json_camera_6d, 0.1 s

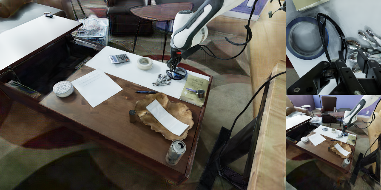R 195 -168 958, -2 67 74, -73 50 -47, 30. Camera 696, 3 -65 -76
{"arm": {"position": [0.195, -0.168, 0.958], "rotation": [0.685, 0.551, -0.476, -0.728, 0.499, -0.471], "gripper": 0.030}}

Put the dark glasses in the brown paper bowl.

{"arm": {"position": [0.188, -0.152, 0.988], "rotation": [0.688, 0.562, -0.458, -0.725, 0.510, -0.463], "gripper": 0.030}}
